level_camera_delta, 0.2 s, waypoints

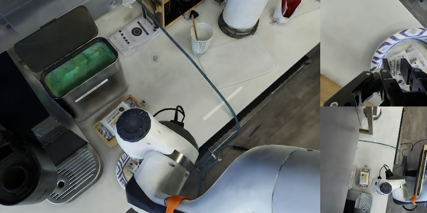R -54 771 123, 2 100 -1, -13 -1 -99, 24. Camera 837, -2 93 36, 100 2 0

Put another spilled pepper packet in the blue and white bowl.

R488507455502503501477
